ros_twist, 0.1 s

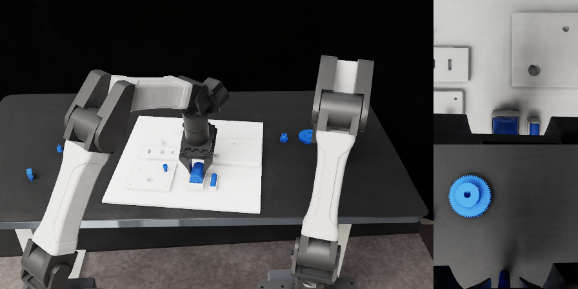R 399 -376 36, 36 -11 -93, -31 -95 -1, 36. L 351 -37 38, 32 -4 -95, -17 -99 -2, 29. Camera -542 -43 776, 81 -4 -59, -5 -100 0

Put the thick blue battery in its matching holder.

right_twist: {linear: {x: 0.000, y: 0.000, z: 0.000}, angular: {x: 0.00, y: 0.00, z: 0.00}}
right_gripper: {position: 0.034}
left_twist: {linear: {x: 0.000, y: 0.000, z: -0.004}, angular: {x: 0.00, y: 0.00, z: 0.00}}
left_gripper: {position: 0.000}
